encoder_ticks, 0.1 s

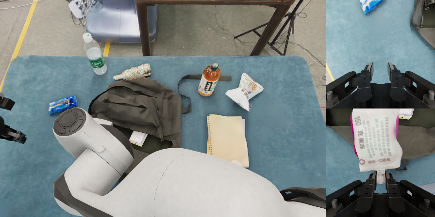R joints 4 19 44 -126 -9 134 24, 347 159 136, -14 2 -99, -25 -97 2, 16. L joints 8 -9 14 -141 3 133 -10, 426 427 212, 0 1 -100, -27 -96 -1, 30. Camera 243 -37 876, 39 0 -92, -1 -100 0
2093,2263,2552,620,1942,3576,2315,16,2142,1951,2208,439,2084,3563,1940,30

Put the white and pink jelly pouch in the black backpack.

2132,2323,2514,658,1889,3603,2356,0,2142,1950,2208,437,2085,3564,1939,30
